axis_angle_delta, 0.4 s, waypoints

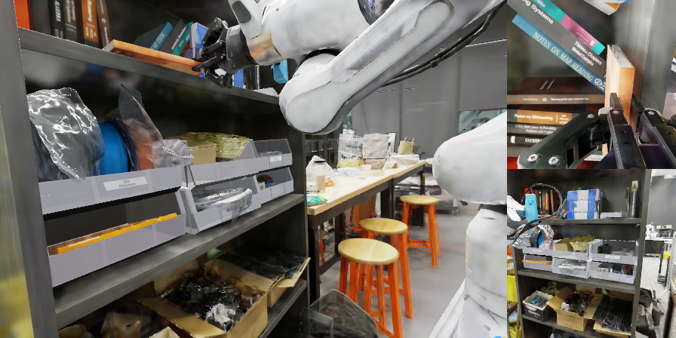R 467 270 797, 98 21 -2, -2 -2 -100, 13. Camera -25 541 624, 76 -64 -11, -65 -76 -5

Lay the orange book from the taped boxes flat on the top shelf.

position: -0.2 -0.8 -1.5; rotation: 0.81 -0.35 -0.48 1.9; gripper: 0.0
